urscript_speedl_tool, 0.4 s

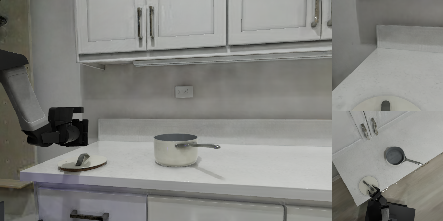R -359 173 879, -7 7 99, 100 0 7, 52. Camera 283, 0 5 100, 100 1 0

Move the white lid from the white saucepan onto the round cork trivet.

speedl(in_tool([-0.001, -0.001, 0.006, 0.01, -0.01, 0.01]), a=5)
rq_move(78)
